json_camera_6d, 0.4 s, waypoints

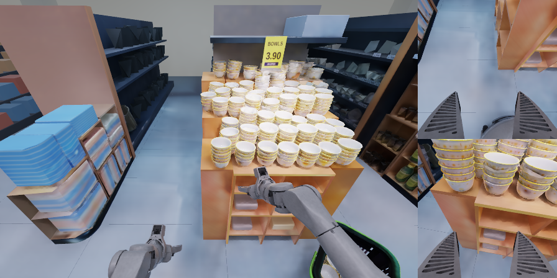R 215 239 855, -5 18 98, 99 -15 8, 119. L -195 506 786, 2 46 89, 100 -1 -1, 119. Base. Camera 723, 0 -84 -54
{"right": {"position": [0.215, 0.239, 0.855], "rotation": [-0.160, -0.972, 0.171, 0.986, -0.148, 0.080], "gripper": 0.119}, "left": {"position": [-0.195, 0.506, 0.786], "rotation": [-0.004, -0.887, 0.462, 1.000, -0.011, -0.012], "gripper": 0.119}, "base": [0.000, 0.000, 0.000]}

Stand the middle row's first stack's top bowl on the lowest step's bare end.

{"right": {"position": [0.235, 0.123, 0.851], "rotation": [-0.288, -0.953, 0.096, 0.958, -0.285, 0.040], "gripper": 0.119}, "left": {"position": [-0.195, 0.506, 0.786], "rotation": [-0.004, -0.887, 0.461, 1.000, -0.011, -0.012], "gripper": 0.119}, "base": [0.000, 0.000, 0.000]}
